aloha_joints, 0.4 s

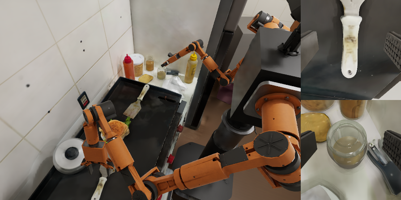R joints 111 -93 -65 -98 -8 76 -6, 547 -476 162, 60 -24 -76, -37 -93 0, 71. L joints -137 -69 130 -83 -32 121 44, 545 484 276, -6 27 -96, -97 -25 -1, 71. Camera 253 632 1072, 23 -60 -77, -94 -35 0
[-2.384, -1.212, 2.270, -1.456, -0.553, 2.107, 0.770, 0.97, 1.945, -1.615, -1.134, -1.702, -0.136, 1.322, -0.105, 0.98]

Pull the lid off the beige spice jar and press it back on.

[-2.384, -1.212, 2.270, -1.456, -0.553, 2.107, 0.770, 1.00, 1.954, -1.611, -1.134, -1.617, -0.138, 1.252, -0.096, 0.99]
